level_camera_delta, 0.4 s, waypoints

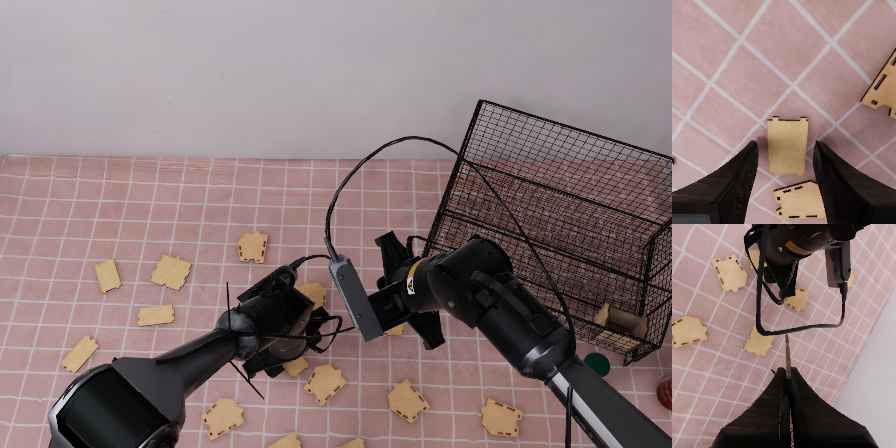R 71 720 281, -24 92 30, -43 -38 82, 2. L -69 918 258, -2 100 -1, 78 2 63, 44. Camera 939, 0 88 47, 100 -1 0

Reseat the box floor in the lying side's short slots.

R500500500500500500498 L500511501500501499499
